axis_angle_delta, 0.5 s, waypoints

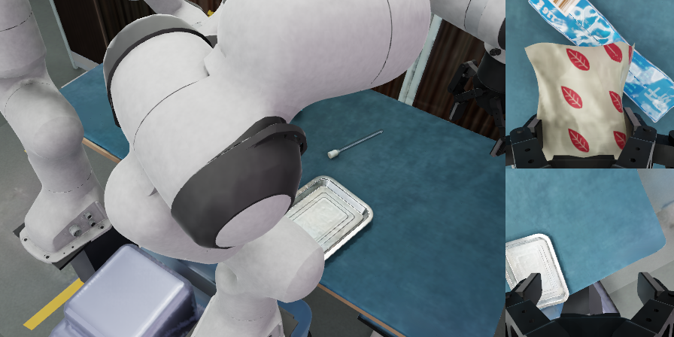R 338 -469 399, 0 -1 -100, -49 -87 0, 85. L 401 50 107, 0 0 -100, -97 -24 0, 61. Camera -306 -473 909, 55 38 -75, 57 -82 0

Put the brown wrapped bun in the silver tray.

right position: 0.0 0.0 0.0; gripper: 8.5
left position: -5.7 -16.9 -0.1; rotation: 0.00 0.01 1.00 34.2; gripper: 2.1
